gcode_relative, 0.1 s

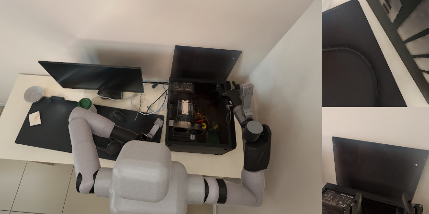R 467 -316 398, 93 27 -26, 28 -96 0, 70. L 232 38 11, 16 -8 -98, -45 -89 0, 13. Camera 2 -31 1189, 38 2 -92, 7 -100 1

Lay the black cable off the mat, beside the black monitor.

T2 G91 G1 X0.7 Y0.7 Z0.0 A0.2 B-0.2 C0.0 S0.0
